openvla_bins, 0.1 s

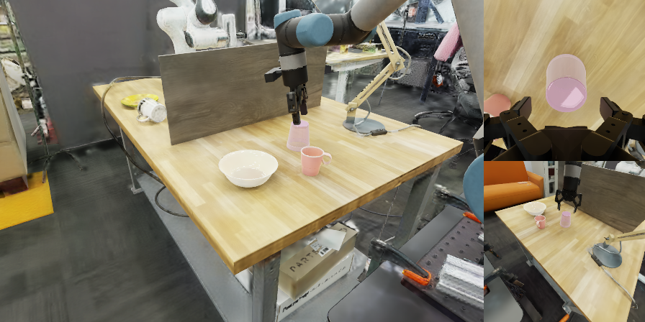R 185 -137 924, 21 89 40, 40 -45 79, 85. Camera 441, -2 -87 -49

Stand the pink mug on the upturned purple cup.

128 128 128 128 128 128 255
